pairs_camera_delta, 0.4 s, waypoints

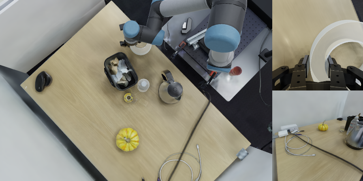R -23 -264 1455, 0 7 100, 96 -27 2, 28. Camera 1476, 0 -7 -100

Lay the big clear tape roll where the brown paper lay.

position x=-3 y=-1 z=-164 rotation rx=+0.0 ry=-0.1 rz=-2.8 grip=-28
